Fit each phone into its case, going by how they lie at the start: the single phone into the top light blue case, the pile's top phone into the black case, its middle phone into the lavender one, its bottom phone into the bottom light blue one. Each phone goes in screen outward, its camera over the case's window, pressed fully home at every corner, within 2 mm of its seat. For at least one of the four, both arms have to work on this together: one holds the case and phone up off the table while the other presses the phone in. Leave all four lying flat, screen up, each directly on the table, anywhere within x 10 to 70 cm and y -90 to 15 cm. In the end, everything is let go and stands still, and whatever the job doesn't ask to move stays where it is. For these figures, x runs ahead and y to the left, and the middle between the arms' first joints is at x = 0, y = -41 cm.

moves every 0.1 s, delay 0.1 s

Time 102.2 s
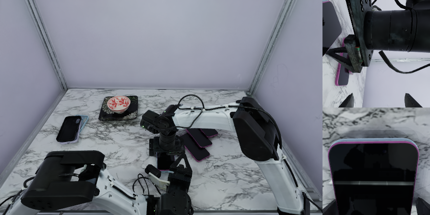C540 R511661362502599517600498501091 L521634339522500598502400500062

R498498502
R497497502 L498500502
R496496502 L497499503
R496496502 L495499505
R495496503 L493499506
R495496504502500501474 L491499507
R496496505502500501474 L489499508
R497498504501500501482 L489497508
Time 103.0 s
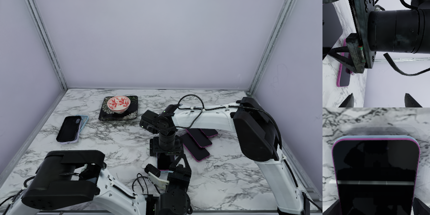C540 R510661362502599517600497502079 L520635340522501598504400500062

R497499505501500501491 L490494507
R496499505502500501491 L491492506
R496499505502500501491 L491491506
R496495505502501502490 L491492506
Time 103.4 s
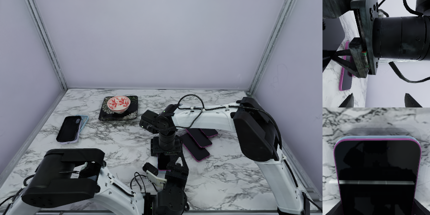C540 R510661362502599517600497502075 L518636341522501597504400500062

R497493504502501502490 L490493506
R497483504503500504490 L492494505
R496473505504500506490 L493494503
R503462506504504506490 L495493502
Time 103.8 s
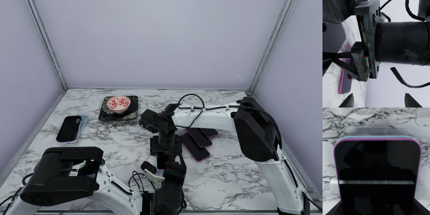C540 R509660362501598517600498502075 L517636342522501598503400500062

R510452508504508506490 L495493502
R518453508502511503490 L494493502
R524458509500513501490 L494493502
R529469508498513498490 L495494502
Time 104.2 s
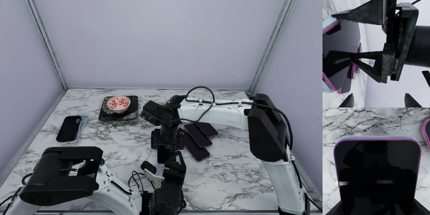C540 R510649363498598520600503498075 L517636342522501597503400500062

R531477504496513496490 L498495501
R527481502497511496490
R521480501498510498490
R516480503499508499490 L499502500
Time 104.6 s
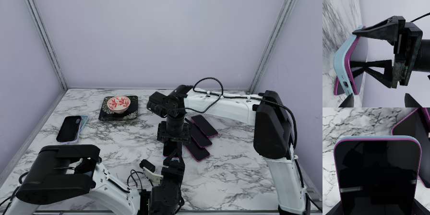C540 R517643364503599517599499488075 L516634343522500598502400500062

R514480504500507500490 L500502500
R512482504500506500490
R512485504500506500490
R511486503500506500490
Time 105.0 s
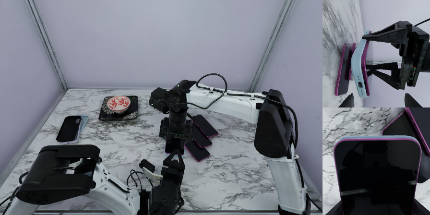C540 R520640365505599516599498483075 L516634343522500598502400500062

R511487503501506501490
R511487503501505501490
R511487503501505501490
R510487504501505500490
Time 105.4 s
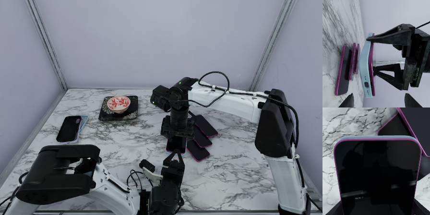C540 R521638365506599515598498480075 L516634343522500598502400500062

R509488504501505501490
R507490504501504501490
R506492504501503501490
R506493503
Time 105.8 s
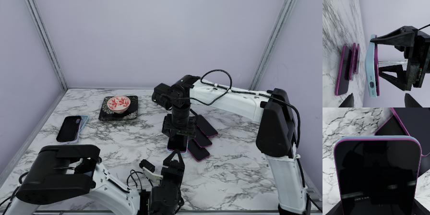C540 R522637366506599515598497479075 L516634343522500598502400500062

R505493503
R505493503
R505493503
R503494501
R502497500
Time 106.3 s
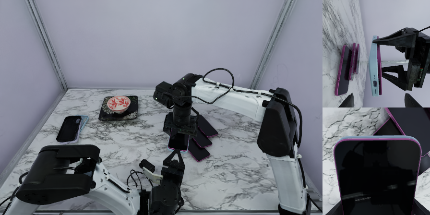C540 R523635367505599515597498477075 L516634343522500598502400500062

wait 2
R500502500
R499502500
R499502500
R499502500
R499502500
R499502500
R499502500
R499502500
R500502500 L501501504
R499502500 L503500508
R500502500 L505499517501501501500
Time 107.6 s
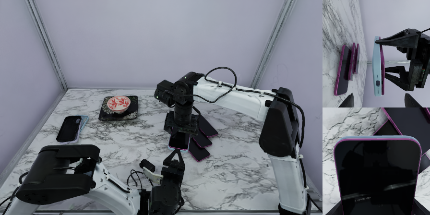C540 R524634367505599516597499476075 L516634343522500598502400500062

L507500524
L508502528
L510504527
L510504522500502502500
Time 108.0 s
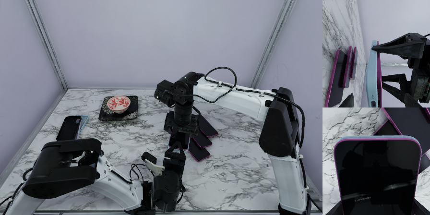C540 R524634367505599516597499476075 L517632351521499598501400499062

L510505519500503503500
L508506515500502503500
L506507513500502504500
L505507511500501504500
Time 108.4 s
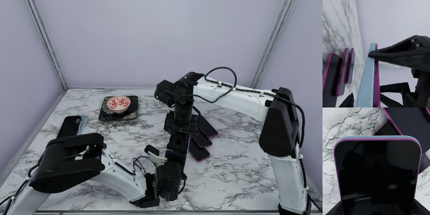C540 R524634367505599516597499476075 L519632358521499598500400499062

L505507509500501504500
L505506508500501503500
L504506508500501503500
L503507508500501503500
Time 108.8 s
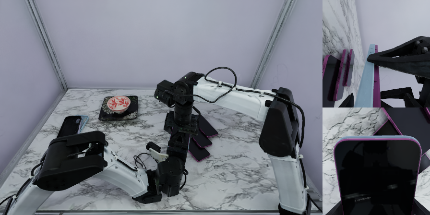C540 R524634367505599516597499476074 L520632361521499598500400499062

L503507508500501503500
L503507507500501503500
L503507506500501503500
L502506504500501503460
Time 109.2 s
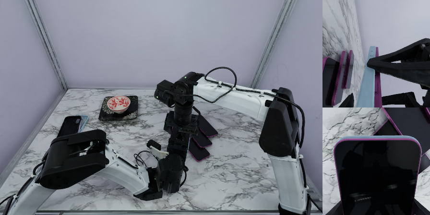C540 R524634367505599516597499476074 L520632363521499598500400499062

L502506502500501503460
L501506501500501503460
R500502499 L501502500500500501476
R500502499 L501499500500500500484
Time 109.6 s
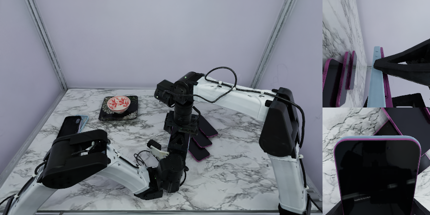C540 R523634367505599516597499476074 L521634364521500598503400500013

R500502499 L501496500501500500490
R501502499 L501496500501500500490
R501502500 L501496500501500500490
L501496500
L501496500
R500502499 L501497500
L501497500
L501497500
L501497500
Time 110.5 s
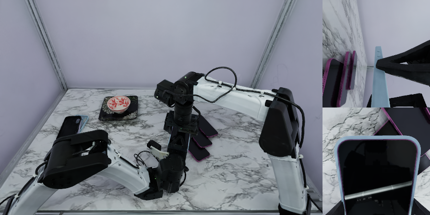C540 R523634367505599516597499476074 L521634364521500598503400500010

L501497500
L501497500500500500540
L501497499500501500540
L501498499500501499540
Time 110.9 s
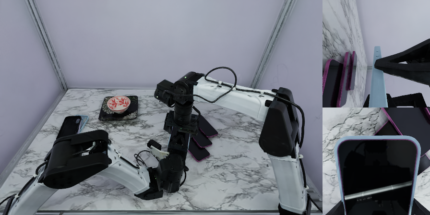C540 R523635367505599516597499476074 L521633364521500598504400499032

R500498500 L497504499499500499514
R499494500 L496506499498500499510
R499493500 L496506499
R499494500 L495506495
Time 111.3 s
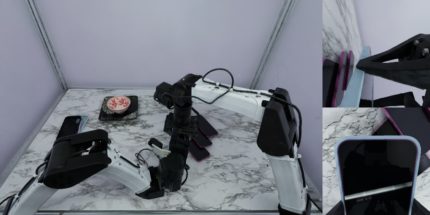C540 R524636367507599515597497476074 L522632364521499598504400498061

R499494501 L495505491
R499494501 L493502482
R498494501 L492499474
R503495501 L491496466
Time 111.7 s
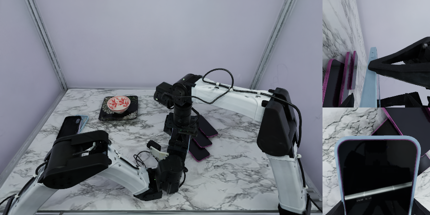C540 R524636367507599515597497476074 L520635363522500598505400499061

R507497501 L490493463500499497500
R519500503 L487491465500498496500
R529503505 L485491467500496496500
R537505509 L477492478498497499500
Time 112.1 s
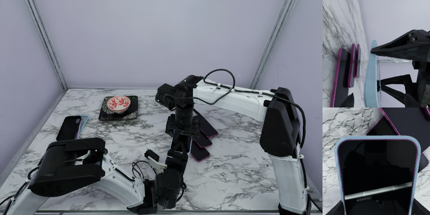C540 R527637366508599514597495476074 L519636351525501597506400499061

R539506511502500503490 L471493488497499503500
R537508511503499503490 L461496502494501508500
R535509511503498503490 L457498510493503512500
R534510511503497503490 L456503515491505515530
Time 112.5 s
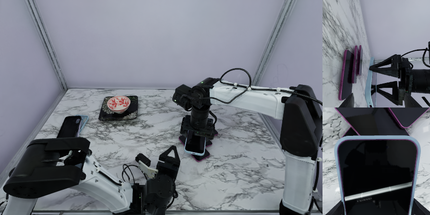C540 R541640367509599513596495473074 L511633346527505596509400502061

R535510512503497503490 L456508518490506517530
R536511512503497503490 L458512516489507518518
R536511512502496503490 L459515513489508519500
R535511512502496503490 L459516512488509520500
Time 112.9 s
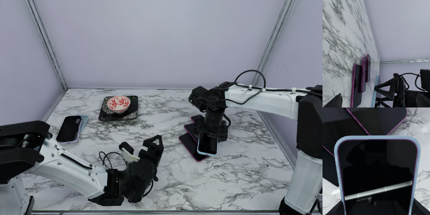C540 R555644370509599514596495473074 L496631352529516594521403510091

R534512511502496503490 L458517512488509520500
R534513510502496504490 L458516512489509521500
R534513509502496504490 L457517511489510522500
R533512510502496504490 L457518510489511523500
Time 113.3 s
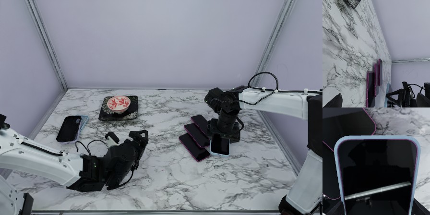C540 R568648372510599514596495472074 L483631357532529590534408518091

R530511511503495504490 L457519510488511524500
R524510511503494504490 L457519509488511524500
R520509511503494504490 L458520508488512524500
R515508511503494504490 L457522506488513524500
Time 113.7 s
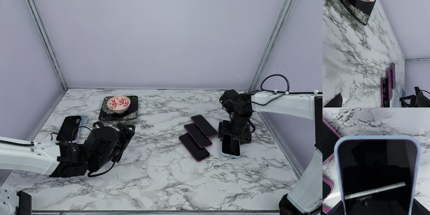C540 R580652374509599514596495473074 L469630362532542585548416524091

R512508510503495504490 L456523506487513524500
R508509508503496503490 L457521505487513524500
R506509507503497503490 L458520505487513523500
R503509506502498503490 L460516505487514522500
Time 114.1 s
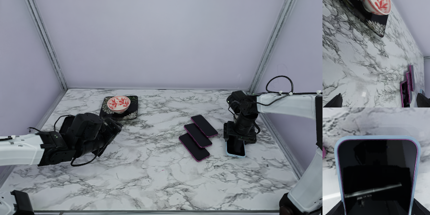C540 R585654375508598515597496475074 L454633367529557577564429528091

R502509505502498503490 L462509508488514520500
R501510505502499503490 L464504509489514519500
R500511503501499503490 L464503509489515518500
R499511503501499503490 L463504509489515519500
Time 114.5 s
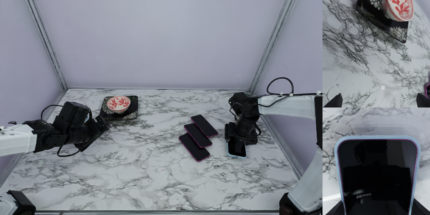C540 R587657376508598517597496475074 L438635371523571567579446530091

R499511504501499503490 L462506509488514519500
R498512503500499503490 L462509509487514519500
R498513502499499503490 L461510509487514519500
R498512501499499503490 L460509509487514518500
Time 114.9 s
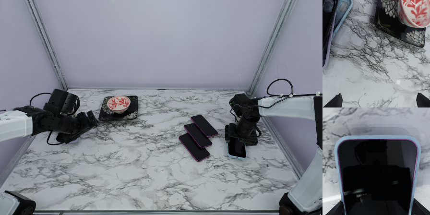C540 R587658376508598518597497475074 L426635375517579559587460529091

R498512500498499503490 L460508509487514518500
R498511500498499502490 L463507509488513517500
R498510500498499502490 L466506508488513516500
R498510500498499502490 L470507505489512515500
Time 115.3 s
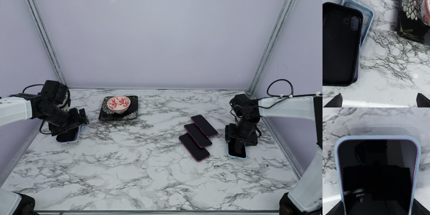C540 R587658376507598518597497475074 L413636379508587549594477524091

R498510500498499502490 L472507503489512514500
R498509500 L476506502491510512500
R498506500 L478505503492508511500
R499503501 L480505503493506510500
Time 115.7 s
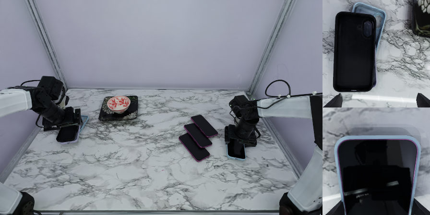C540 R587660376506599516597498476074 L405637381503591541598489516091

R499500501 L482505504494504509500
L484505504494503508500
L487504505495502507500
L488504505496501506500
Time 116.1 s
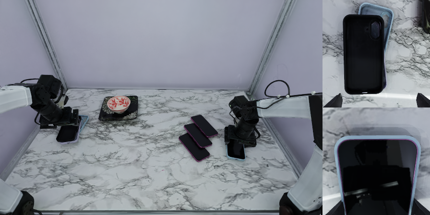C540 R587661376506599516597498476074 L402637382500592538599494513091

L489504505497501505500
L489506504498500504500
L489507505498500503500
L490508504498499503500
